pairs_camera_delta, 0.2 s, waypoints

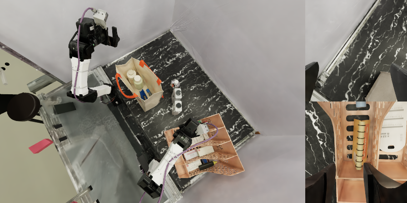R 216 185 852, 50 3 87, 31 93 -21, 36. L -238 -378 761, 35 -70 63, 92 37 -10, 91. Camera 1044, 0 -25 -97

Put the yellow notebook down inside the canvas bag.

R: position x=+9 y=+5 z=+12 rotation rx=-1.5 ry=+1.0 rz=+1.2 grip=-1 | L: position x=+0 y=+0 z=+0 rotation rx=+0.0 ry=+0.1 rz=+0.1
